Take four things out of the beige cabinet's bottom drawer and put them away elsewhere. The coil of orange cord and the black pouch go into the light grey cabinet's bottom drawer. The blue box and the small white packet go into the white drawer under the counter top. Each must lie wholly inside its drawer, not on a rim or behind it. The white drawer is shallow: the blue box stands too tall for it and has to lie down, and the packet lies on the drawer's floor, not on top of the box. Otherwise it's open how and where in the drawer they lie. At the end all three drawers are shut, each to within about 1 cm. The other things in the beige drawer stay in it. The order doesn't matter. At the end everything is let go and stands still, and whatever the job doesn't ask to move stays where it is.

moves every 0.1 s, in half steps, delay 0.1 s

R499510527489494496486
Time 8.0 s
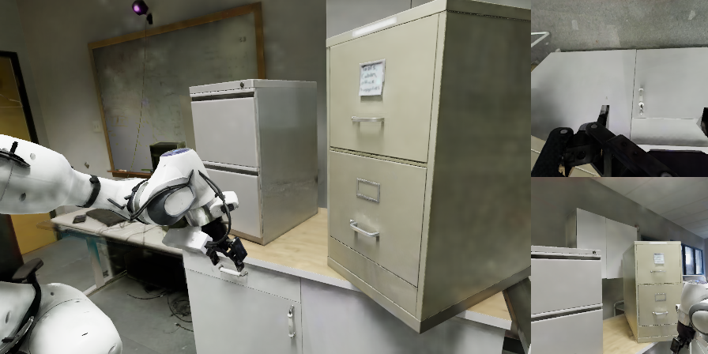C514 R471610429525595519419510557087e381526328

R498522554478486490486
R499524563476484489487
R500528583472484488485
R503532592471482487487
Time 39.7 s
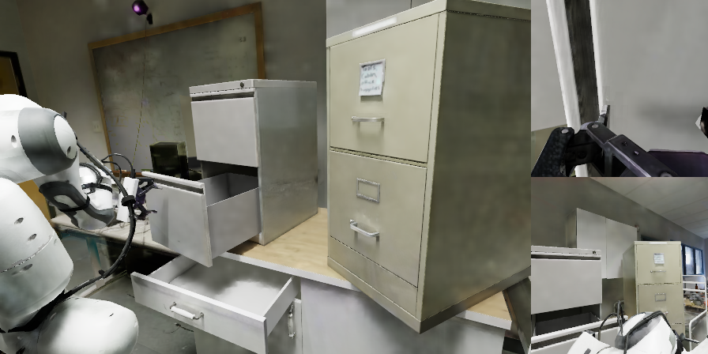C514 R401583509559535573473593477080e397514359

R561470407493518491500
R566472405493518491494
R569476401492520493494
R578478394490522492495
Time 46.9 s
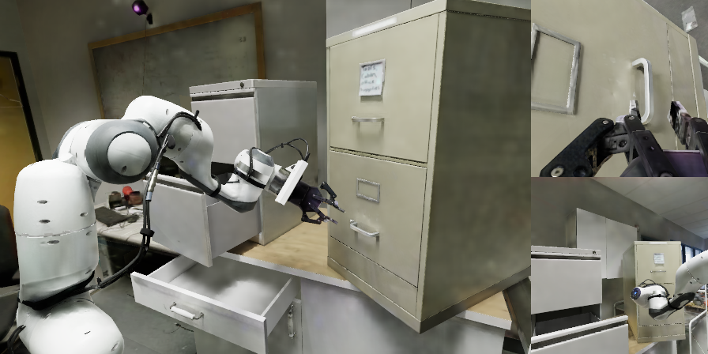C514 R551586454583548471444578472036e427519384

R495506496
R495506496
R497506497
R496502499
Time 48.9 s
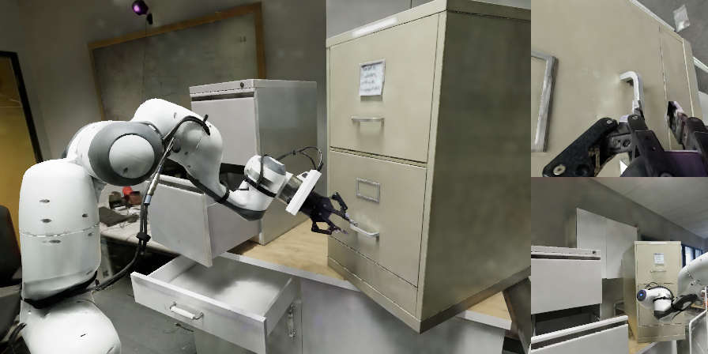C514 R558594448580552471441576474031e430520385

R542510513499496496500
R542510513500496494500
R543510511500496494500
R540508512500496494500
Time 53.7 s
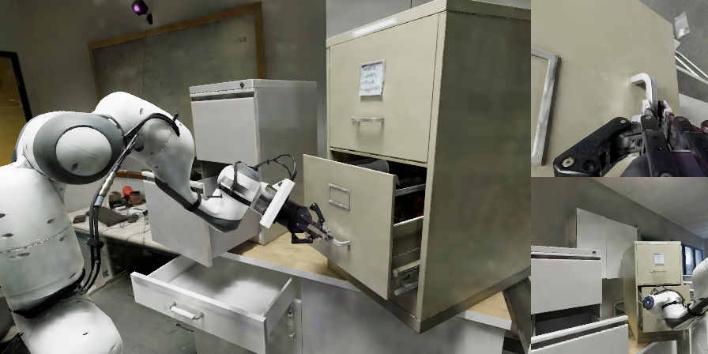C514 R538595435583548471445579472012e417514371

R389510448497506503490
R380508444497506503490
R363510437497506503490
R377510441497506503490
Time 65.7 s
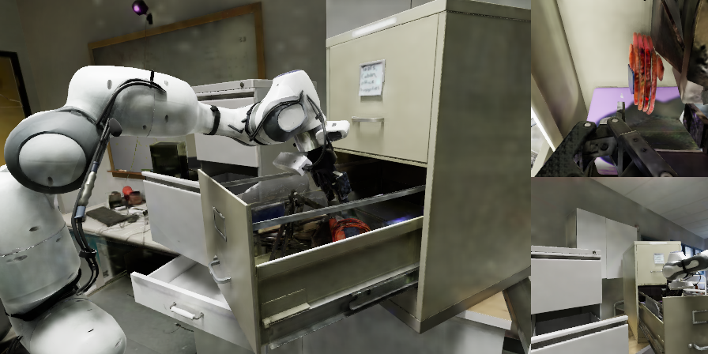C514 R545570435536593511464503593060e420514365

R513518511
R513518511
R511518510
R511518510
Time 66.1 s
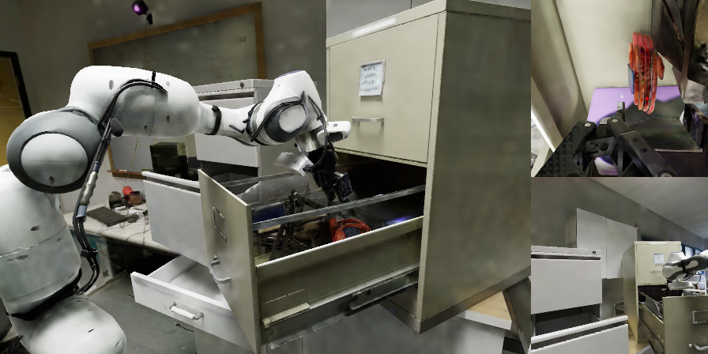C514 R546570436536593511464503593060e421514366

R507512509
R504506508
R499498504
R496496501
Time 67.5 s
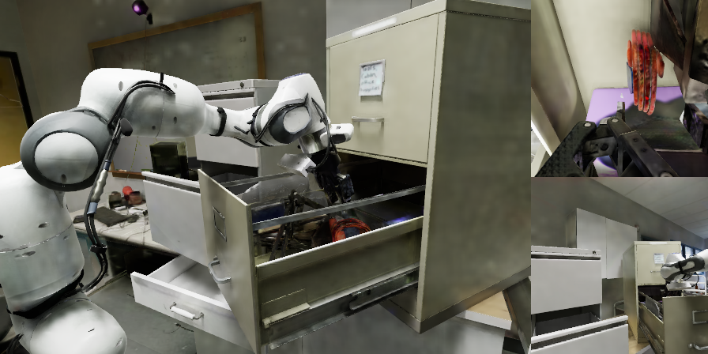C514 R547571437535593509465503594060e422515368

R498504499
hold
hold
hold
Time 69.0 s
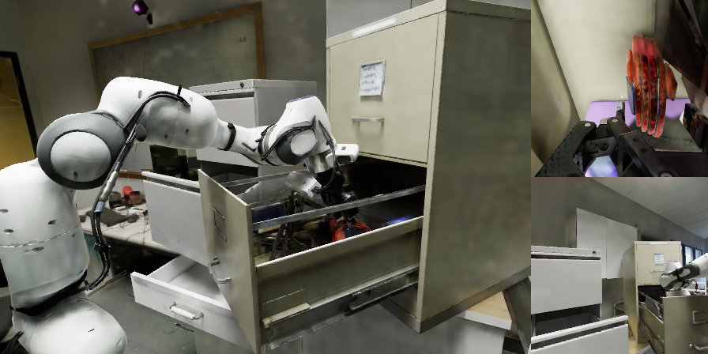C514 R551585438534594509467503594060e426516372

R533528503
R529522502
R527520501
R527520501
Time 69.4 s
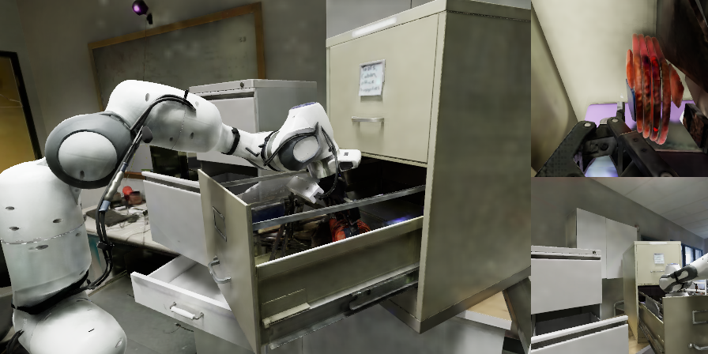C514 R552588438534594509467503594060e427516374

R527522501
R527522501
R527518501
R525514502
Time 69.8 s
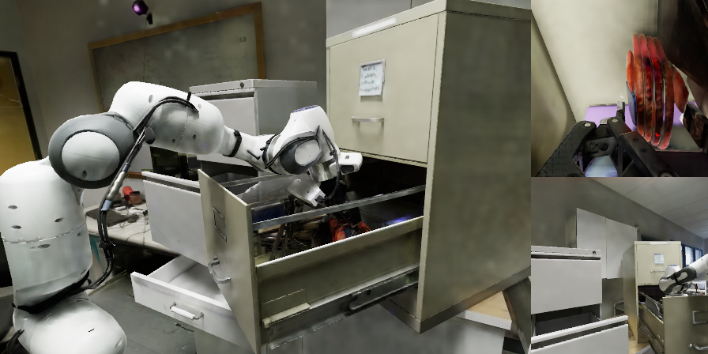C514 R553590439534594509468503595060e427517374

R523512502
R523510502
R523508500499498497460
R522508499499498497460
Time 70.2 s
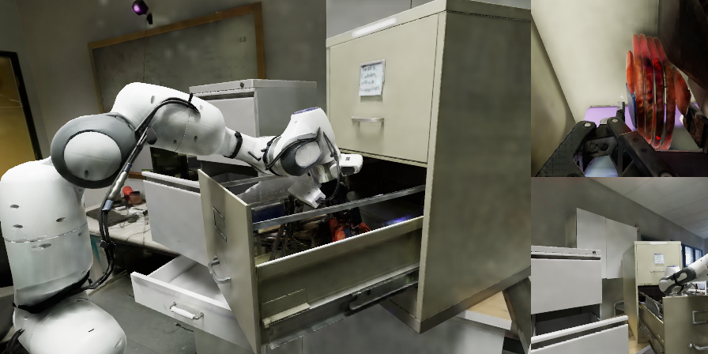C514 R553591439534594509467503595058e428517375

R522506499499498497460
R522506499499498497460
R521506501499498497463
R516504503500498500468
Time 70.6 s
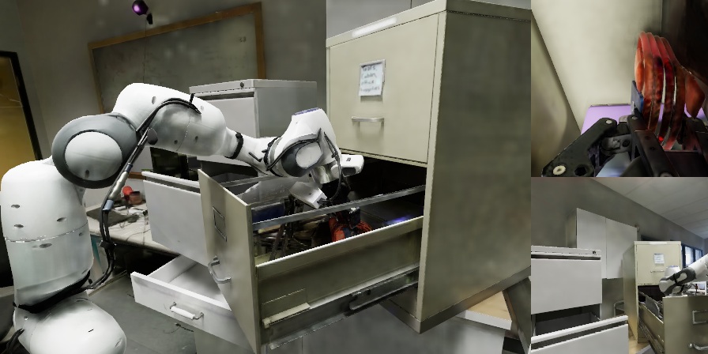C514 R555591438535593509467504594032e428517375

R512504502500498500468
R509504503500500500468
R506504502
R505504504
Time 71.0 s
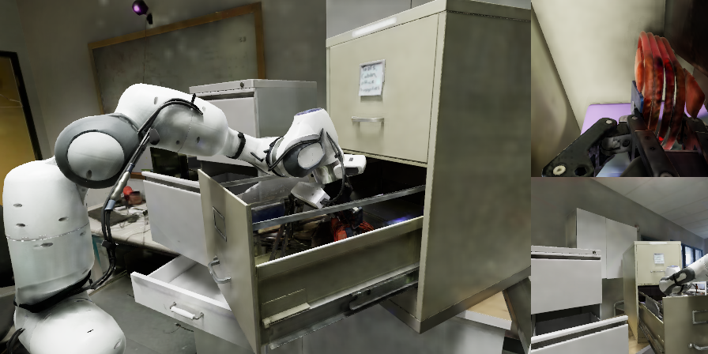C514 R556591438535593509466503594031e429517376

R503504503
R503504503
R503504503
R503504503
R503504503
R503504503
R503504503
R503504503
R503504503
R501504503
R501504503
R501504503
R501504503
R501504503
R501504503
R498484495
R493462489
R483428481
R471392473
R456352469
R454370473
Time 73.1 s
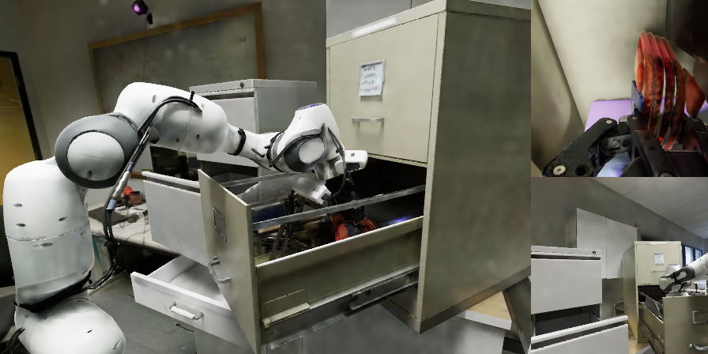C514 R556584437535593509467503594031e428517374

R443358469501496498490
R430358482503492499490
R417348496503486497490
R404350525508476494490
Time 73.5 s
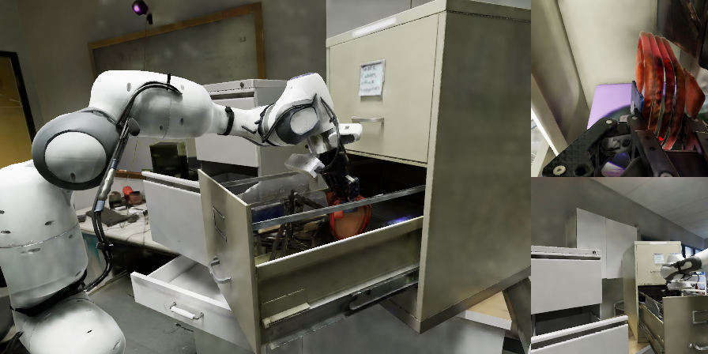C514 R550567437535593512464502593031e423515369

R396358548511468493490
R391368563513464494490
R389374569515462495490
R394370566515462495490
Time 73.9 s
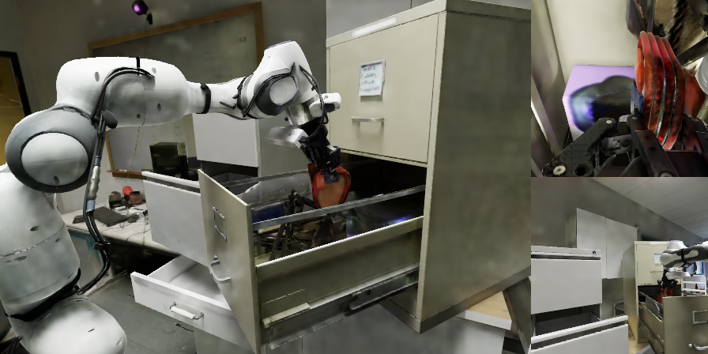C514 R537549447536590523449498586031e418514364

R398364559515462495490
R396370559513462494490
R391378561510460495490
R393408562508464496490
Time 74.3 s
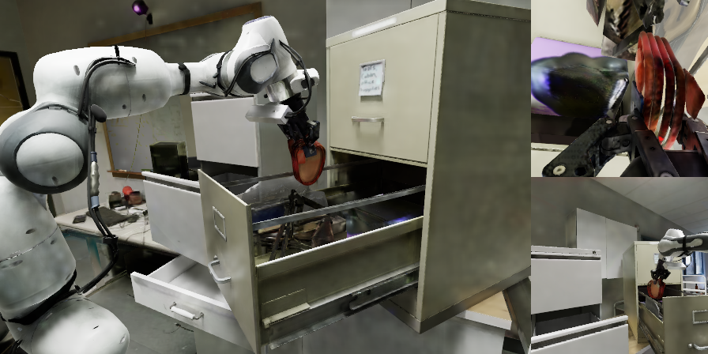C514 R525533459533587536433495574031e416514362

R399436557504466499490
R407456554502470501490
R429468532500478500490
R433474533500478500490
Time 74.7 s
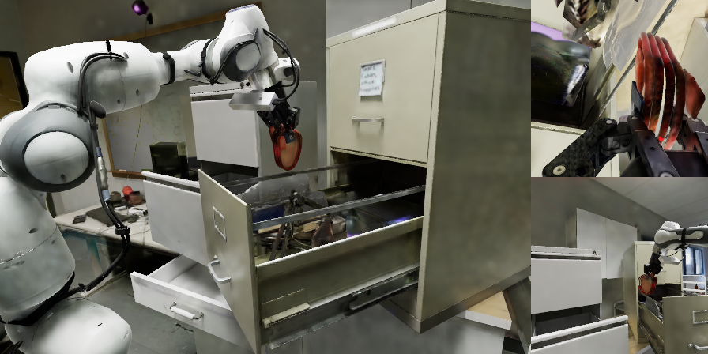C514 R512528470528586542422494563031e415513363

R430478537500478500490
R422480546499476502490
R434480536499480502490
R433482538499480502490
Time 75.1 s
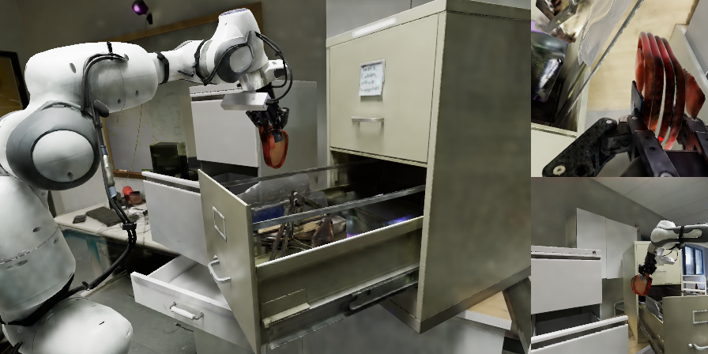C514 R504528478523587544416495554031e415514364

R433484540499478502490
R424486547499476502490
R437484535499480502490
R433486538497480501490
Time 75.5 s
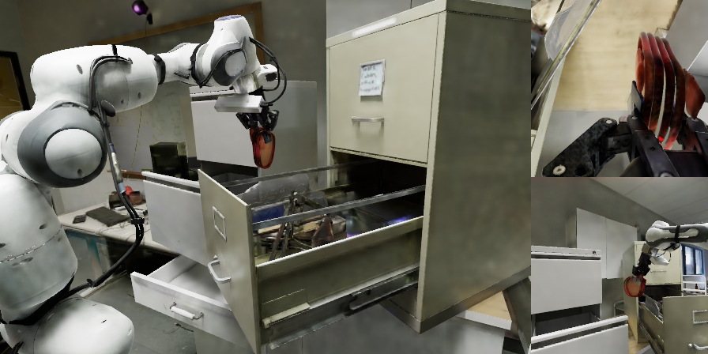C514 R495530486517587546411494545031e415514367

R433486540497480501490
R426488548497476501490
R439486535500482500490
R436488537500480500490
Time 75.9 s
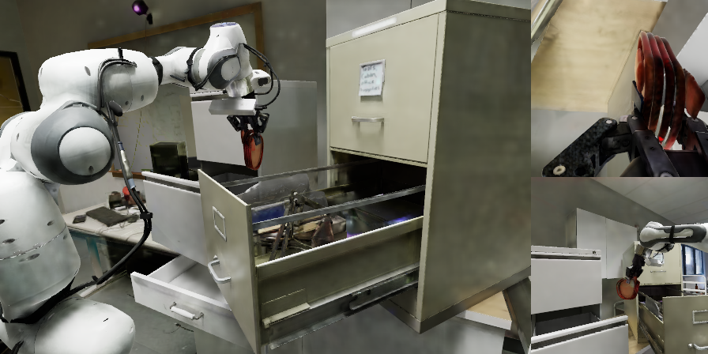C514 R487532495512588546407494535031e416514370

R433488538500480500490
R426488546500478500490
R440484536500482500490
R439486540500482500490
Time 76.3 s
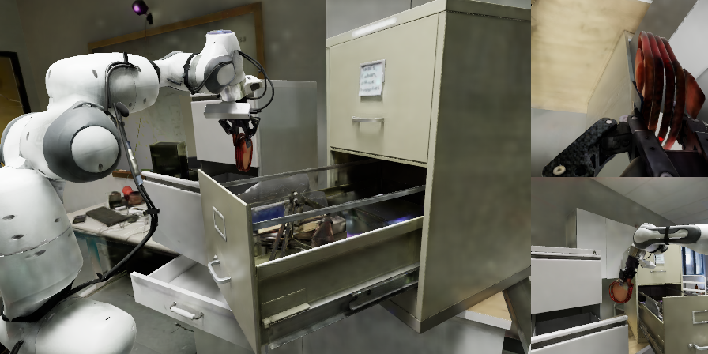C514 R478535502507588546404494526031e416514373

R436488543500480500490
R428490549498478499490
R440486538498482499490
R437486539498482499490
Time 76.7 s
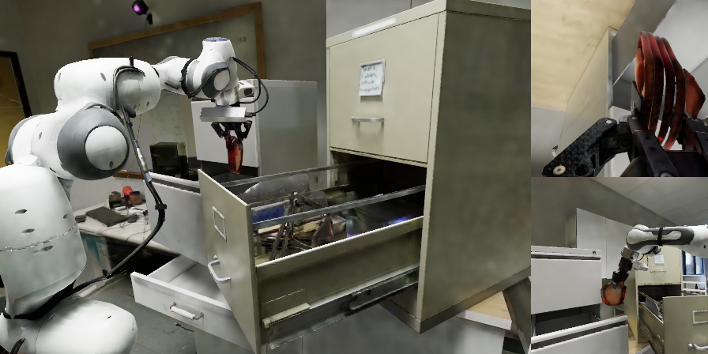C514 R470538510503589546401495516031e416515378

R435488540498480499490
R427490544499476497490
R439486534499482497490
R437488535499482497490
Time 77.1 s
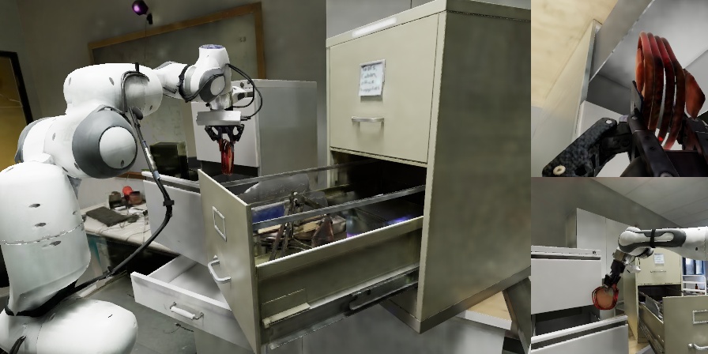C514 R462542518498589545400495506031e417516383

R433488538499480497490
R427492544499478497490
R439486534499482497490
R437490535499482497490
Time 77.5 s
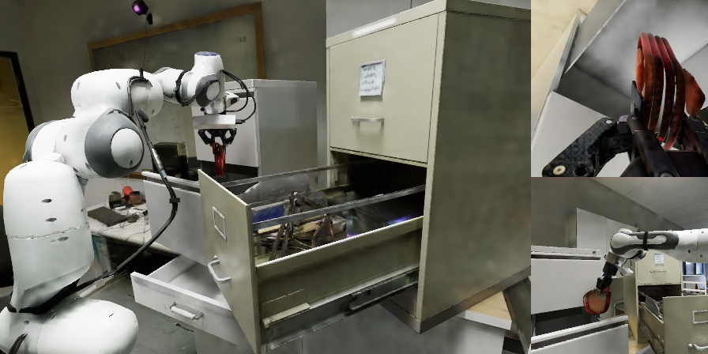C514 R453546526495590543400496497031e416518388

R433490538499480496490
R425494543498478495490
R437488533499484496490
R437490535498484495490
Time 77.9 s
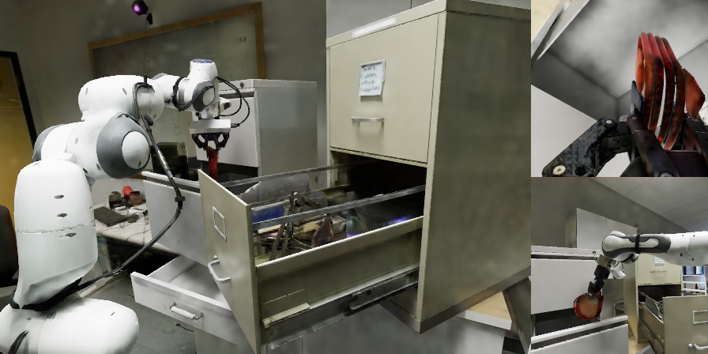C514 R445550533492590542401497487031e416520394

R436492537498482493490
R433494538499480491490
R442490530498484493490
R448488526499486491490
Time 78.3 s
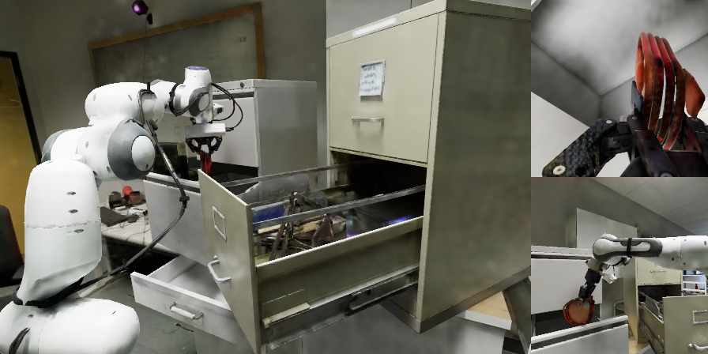C514 R436554540489591540402498478031e416523400

R457484521499488491490
R461482514500490489490
R467478509500490489490
R471476504500492489490
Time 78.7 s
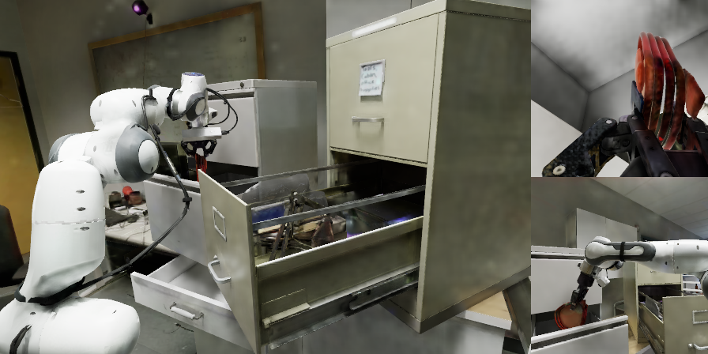C514 R430557545488591539404499473031e415525405

R476474502499494491490
R478472501499496491490
R479472499499496491490
R480472497499496491490
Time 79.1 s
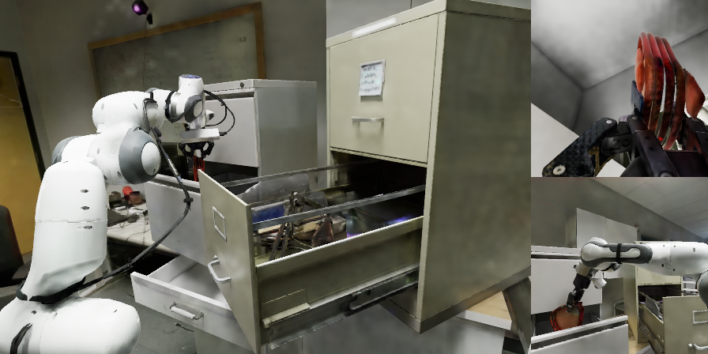C514 R428559547488592539405501470031e415527407

R478472496499496491490
R481470493499496491490
R487468489501498492490
R490466486500498494490
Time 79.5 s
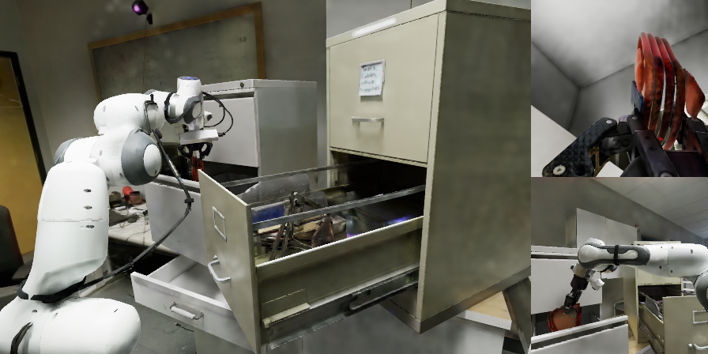C514 R426560549489592538405501468031e415528408

R493464485500500494490
R493462485500500494490
R493464485500500494490
R493468485
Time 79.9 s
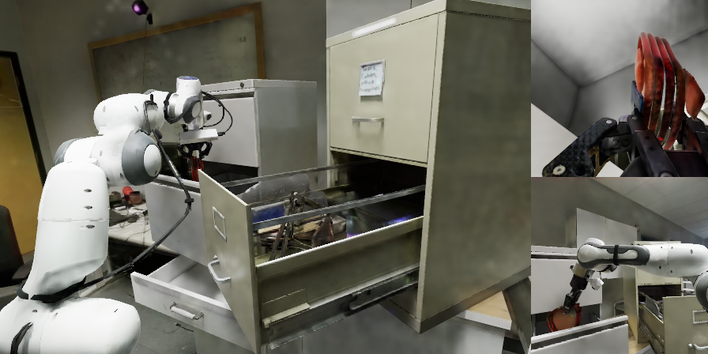C514 R426558549489592538405503467031e414528409

R494476487
R498488489
R501496492
R502502494
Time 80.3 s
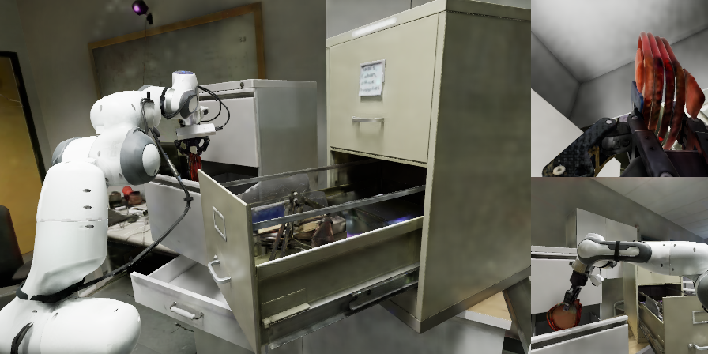C514 R425555547491592538406504467031e414527408

R501504496
R501504498
R499504497
R499504497
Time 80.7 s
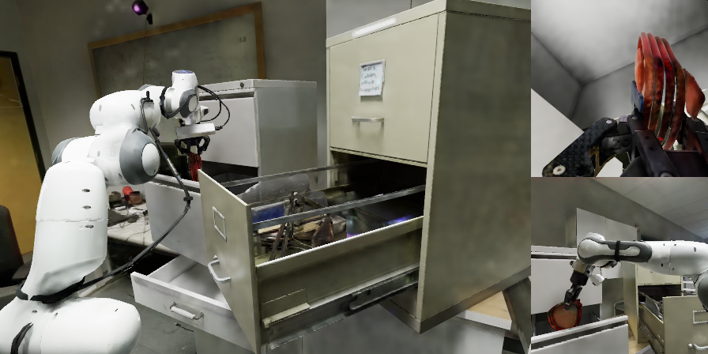C514 R425555547491592538405504468031e414527408

R499504497
hold
hold
hold
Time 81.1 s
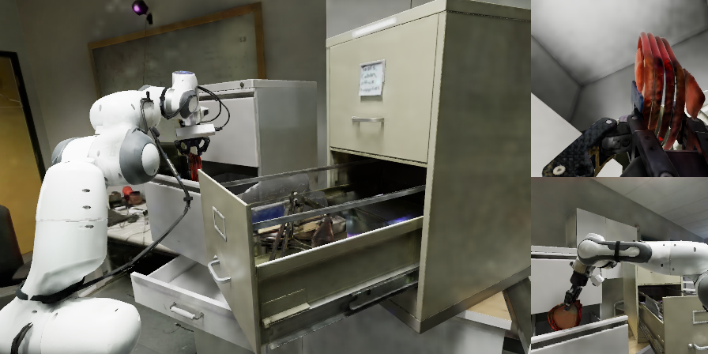C514 R425556547491592538405504468031e414527408

hold
hold
hold
R501500504
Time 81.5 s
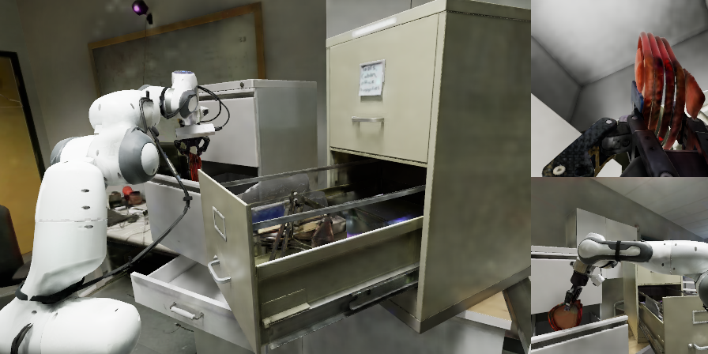C514 R425555546491592538405504468031e414527407

R501500504
R501500504
R500530511498500499490
R501560515494500500490
R502586520491500501490
R503572522491500501490
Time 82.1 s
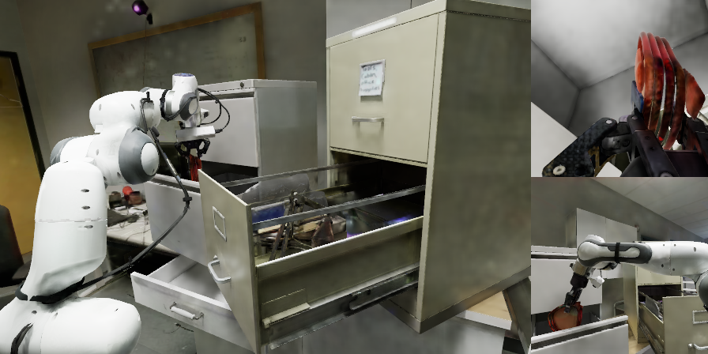C514 R425561547491593536405503468031e414527408

R503578527491500501490
R503580529491500501490
R502588530491500501490
R501568526494500500490
